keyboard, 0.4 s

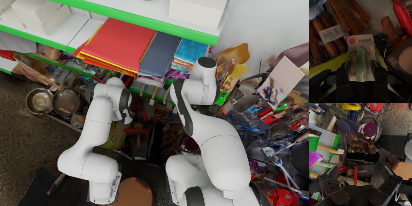R 198 850 441, -1 100 -2, -2 -2 -100, 85. L -227 1406 605, 28 91 32, 75 0 -66, 41. Camera 1492, 1 89 46, 100 -1 0

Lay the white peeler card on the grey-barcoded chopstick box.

L> d2 f13 w2 x40
